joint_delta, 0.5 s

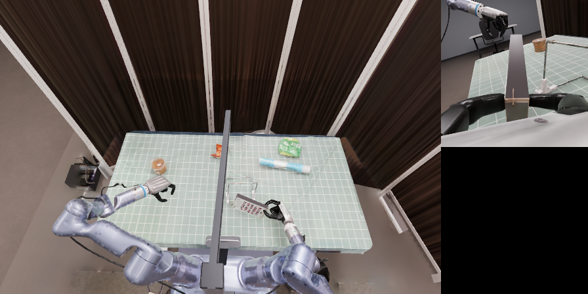R joints -32 -103 53 -108 -156 3 -284, 301 -186 136, 21 97 -10, 94 -23 -25, 17, tips 5 102 104, -6 122 135, -12 84 79, -28 86 69, -45 90 61. L joints -32 -53 -6 -86 123 49 -34, 336 274 157, -29 -41 -87, 82 -57 -1, 33, tips -6 95 117, 11 125 142, 15 85 84, 32 86 77, 52 89 73. Camera -123 -15 1269, 56 4 -82, 5 -100 -2

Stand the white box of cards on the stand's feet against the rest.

R726502513678429644450483t500500500 L500500500500500500500506t500500499i500499500
